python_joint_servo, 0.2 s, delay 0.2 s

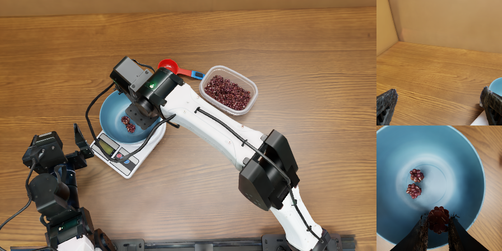R joints 49 130 121 -64 0 3, 345 139 137, 22 23 -95, 73 -68 0, 18. L joints 23 39 5 24 7 2, 275 344 181, 95 27 -17, 27 -96 0, 90. Camera 31 28 897, 34 0 -94, -3 -100 -1
right.servo_j([0.858, 2.264, 2.113, -1.123, 0.007, 0.049])
right.gripper.move(0.018)
left.servo_j([0.407, 0.673, 0.085, 0.419, 0.131, 0.034])
left.gripper.move(0.090)

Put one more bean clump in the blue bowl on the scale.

right.servo_j([0.910, 2.310, 2.143, -1.113, 0.000, 0.128])
right.gripper.move(0.015)
